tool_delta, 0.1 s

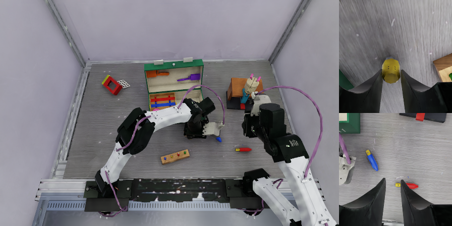R 289 740 368, -8 64 76, 100 0 10, 22. L 80 921 403, 22 97 -6, -20 -2 -98, 25. Camera 955, -2 87 50, 100 2 0

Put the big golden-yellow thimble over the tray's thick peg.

R500500500500500500499 L467510425506501481475
